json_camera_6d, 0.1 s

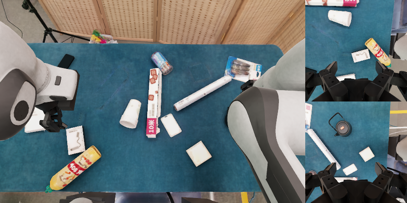R 256 41 563, 1 35 94, -5 93 -35, 85. L -252 28 572, -1 38 92, -1 92 -38, 85. Camera 853, 1 -37 -93
{"right": {"position": [0.256, 0.041, 0.563], "rotation": [0.999, 0.042, -0.023, -0.048, 0.934, -0.353], "gripper": 0.085}, "left": {"position": [-0.252, 0.028, 0.572], "rotation": [1.000, 0.015, 0.000, -0.014, 0.924, -0.383], "gripper": 0.085}}

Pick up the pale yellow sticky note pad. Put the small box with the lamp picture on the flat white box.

{"right": {"position": [0.254, 0.051, 0.580], "rotation": [1.000, 0.014, 0.024, -0.004, 0.933, -0.360], "gripper": 0.085}, "left": {"position": [-0.257, 0.035, 0.587], "rotation": [0.994, -0.092, 0.055, 0.107, 0.915, -0.390], "gripper": 0.085}}
